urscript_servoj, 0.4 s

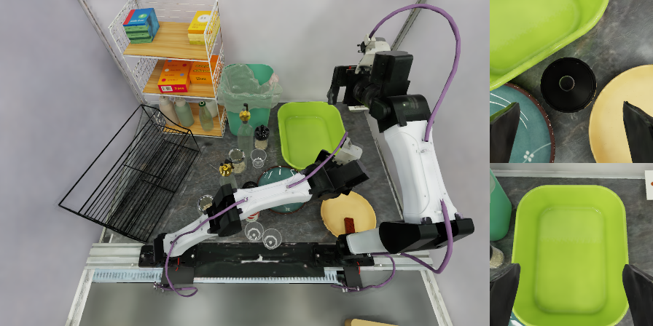R joints 5 84 102 -44 4 1, 406 -269 381, 90 4 -43, 4 -100 -1, 84. L joints -75 144 144 -46 -35 -29, 241 -263 166, 70 -41 -58, -51 -86 -1, 84. Camera -114 17 859, 50 2 -86, 0 -100 -2
servoj([0.0883, 1.4643, 1.7734, -0.7719, 0.0625, 0.0170]) # right
rq_move(0) # right
servoj([-1.3055, 2.5052, 2.5059, -0.8075, -0.6090, -0.5136]) # left
rq_move(0) # left

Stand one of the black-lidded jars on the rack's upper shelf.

servoj([0.0883, 1.4670, 1.7734, -0.7719, 0.0625, 0.0170]) # right
servoj([-1.2807, 2.5539, 2.3989, -0.6538, -0.5905, -0.4923]) # left
